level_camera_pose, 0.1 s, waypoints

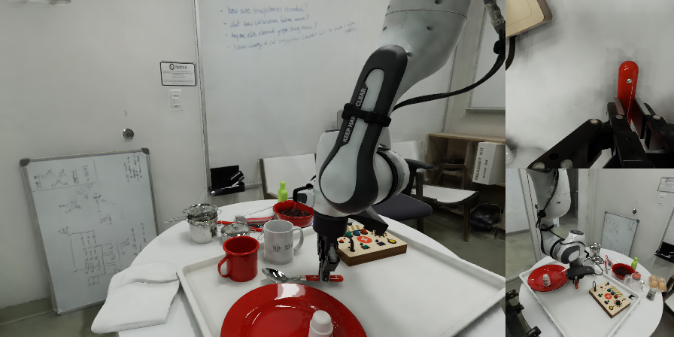R 160 401 551, -5 100 0, -6 0 -100, 15. Camera 429, -1 24 97, 100 2 0
R540600388495600500494500400015

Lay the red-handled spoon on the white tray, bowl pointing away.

R543591385495600500487499401000
